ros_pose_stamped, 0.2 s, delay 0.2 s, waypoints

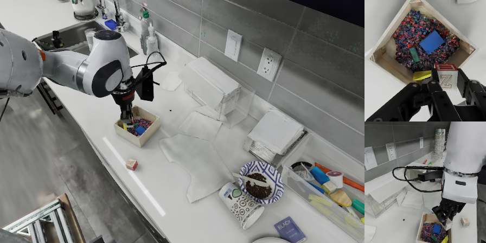R 431 277 113, 0 2 -100, -49 -87 -2, 29. Camera 268 -296 769, 37 53 -76, 82 -57 0
pose: {position: {x: 0.4313, y: 0.2772, z: 0.1131}, orientation: {x: -0.967, y: 0.255, z: 0.001, w: 0.012}}
gripper: {position: 0.0292}

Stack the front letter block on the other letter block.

pose: {position: {x: 0.3933, y: 0.2119, z: 0.1223}, orientation: {x: -0.927, y: 0.376, z: 0.000, w: 0.000}}
gripper: {position: 0.0000}
